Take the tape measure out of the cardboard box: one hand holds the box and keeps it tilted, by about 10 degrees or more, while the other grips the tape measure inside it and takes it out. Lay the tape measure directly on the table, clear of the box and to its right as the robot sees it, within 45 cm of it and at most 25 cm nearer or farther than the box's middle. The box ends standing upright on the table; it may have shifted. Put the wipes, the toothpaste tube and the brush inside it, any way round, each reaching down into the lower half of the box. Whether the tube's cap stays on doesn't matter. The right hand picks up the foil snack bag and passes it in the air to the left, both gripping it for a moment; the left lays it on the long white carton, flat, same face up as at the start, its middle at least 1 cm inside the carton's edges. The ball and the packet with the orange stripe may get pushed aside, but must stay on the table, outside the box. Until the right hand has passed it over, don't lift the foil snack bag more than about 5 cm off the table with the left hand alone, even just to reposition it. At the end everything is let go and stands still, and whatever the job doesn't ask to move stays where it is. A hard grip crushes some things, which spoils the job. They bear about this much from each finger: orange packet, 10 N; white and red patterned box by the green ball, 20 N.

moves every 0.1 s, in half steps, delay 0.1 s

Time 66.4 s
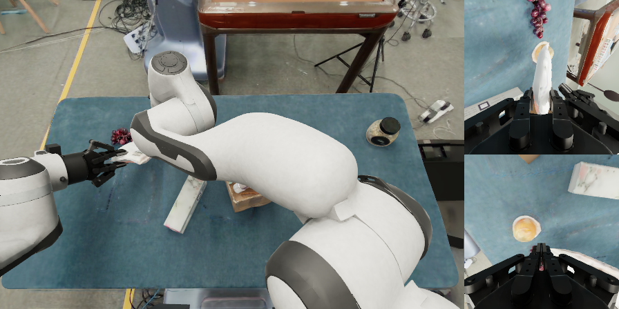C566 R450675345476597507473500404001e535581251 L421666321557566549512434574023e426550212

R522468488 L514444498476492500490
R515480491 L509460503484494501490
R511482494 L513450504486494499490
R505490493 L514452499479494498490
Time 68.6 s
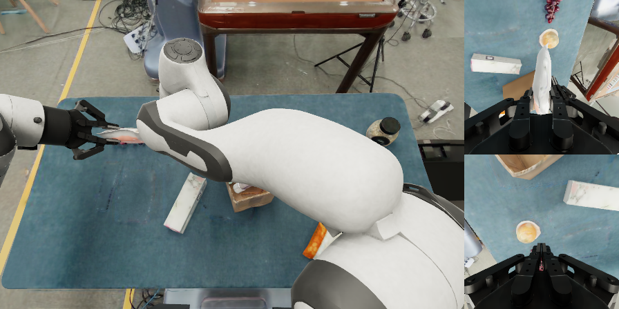C566 R457668342475597506476500403002e541573246 L428636322552580529500466594022e430547196

R565500488497472505540
R559498487497472505540
R550500485499472504540
R552500485499472504540
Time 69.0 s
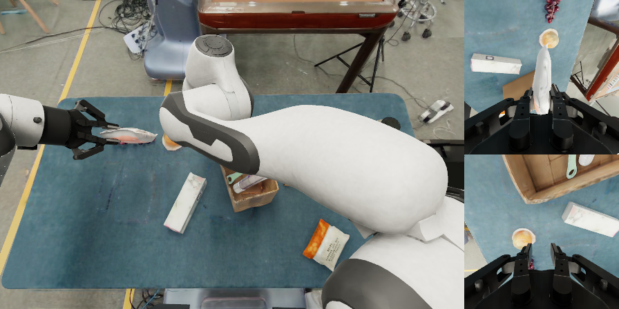C566 R469668340472596499496498400036e547570245 L428636322552580529500466594022e430547196

R557498488499474504540
R557498488497474505535
R554498486497472505525 L525500506494496499490
R552500487499472504516 L548500510487494498490
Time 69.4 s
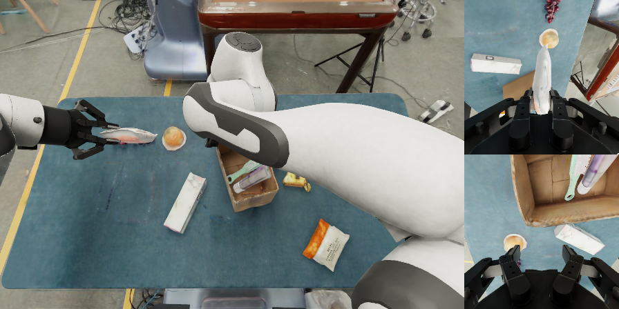C566 R481668338471595492516497401073e554568243 L428636322552580529500466594022e431547196

R555500488499472504507 L563500513486494501490
R555500488499472504500 L557500512488494502490
R555498488497472505500 L551500511488494502490
R557498488498472502500 L555500510488494500490
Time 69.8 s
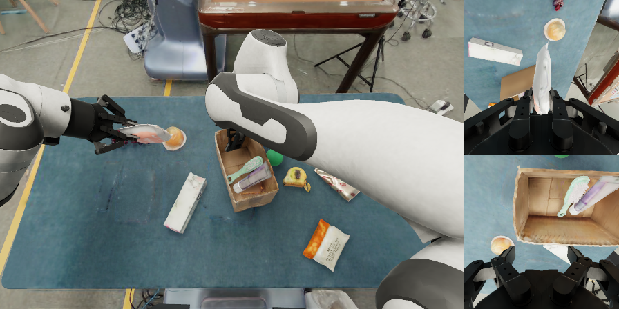C566 R493668335470594485536497407085e559566242 L441636324552582523496475597022e432547199

R557498488498472502500 L555500514488494500490
R555498488499472504500 L555502512486496501490
R555500488499472504500 L555500512486496502490
R557500490498472502500 L555500512486494502490
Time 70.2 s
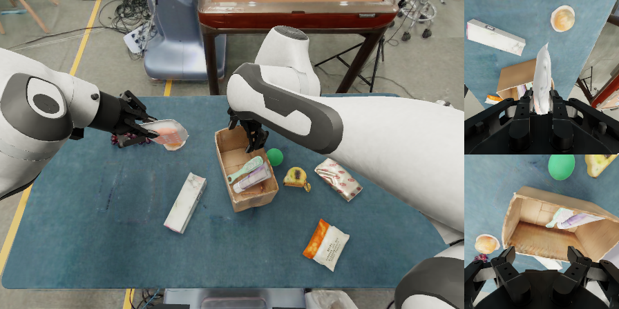C566 R505668332472593478555497417085e563566241 L453636326551584517492485599022e433547202

R557500490498472502500 L555500512488494500490
R555498490498472502500 L555500510488494500490
R557498492499472504500 L555500512488494500490
R557498490498472502500 L555498512488494502490
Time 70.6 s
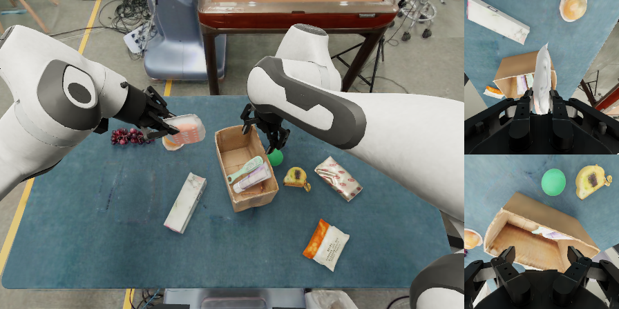C566 R517668330475592471571497430085e567566241 L465636329551585511488494599022e434548207

R555498492496472503500 L555500510486496501490
R555500492498472502500 L555500512486496501490
R556502494499472504500 L555500512488494500490
R559504491498472502500 L557498512488494502490
